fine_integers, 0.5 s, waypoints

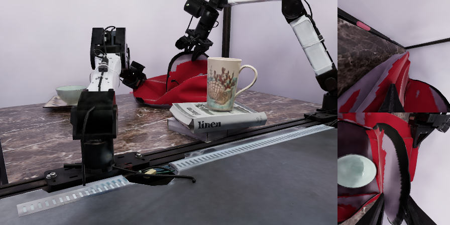R 453 -137 187, 50 14 -85, 82 24 52, 39. L 596 -1 82, 44 -82 -37, -11 -46 88, 0. Camera -552 563 269, 83 -49 -25, -51 -86 -1
45339,-13679,18731,16444,21945,6130,3950,59579,-77,8223,19830,1670,5361,0

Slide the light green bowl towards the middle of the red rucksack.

45270,-13405,18331,16398,22014,6310,4036,59603,-100,7770,19945,1858,5560,0
